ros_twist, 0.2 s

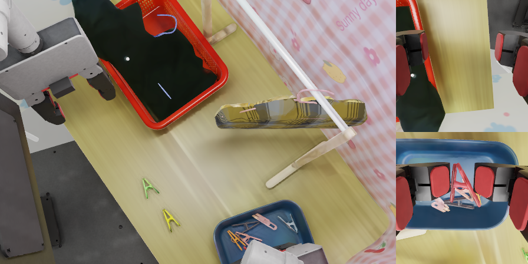R 473 -285 95, -1 0 -100, -100 -3 1, 13. L 170 192 225, 2 -9 -100, -99 -13 0, 106. Camera 353 -145 1187, 6 19 -98, 96 -29 0

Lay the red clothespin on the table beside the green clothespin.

right_twist: {linear: {x: -0.002, y: 0.000, z: 0.061}, angular: {x: 0.00, y: 0.00, z: 0.00}}
right_gripper: {position: 0.004}
left_twist: {linear: {x: 0.000, y: 0.000, z: 0.000}, angular: {x: 0.00, y: 0.00, z: 0.00}}
left_gripper: {position: 0.106}
